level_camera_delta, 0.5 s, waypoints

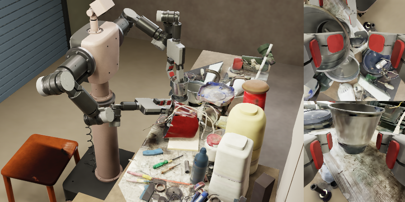R 145 1272 1802, 83 32 45, 48 -4 -87, 106. L 140 1136 1876, 0 100 0, -42 0 91, 19. Camera 1310, 0 56 83, 100 0 0

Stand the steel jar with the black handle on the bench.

R484487491500499500500 L503499505500515500491
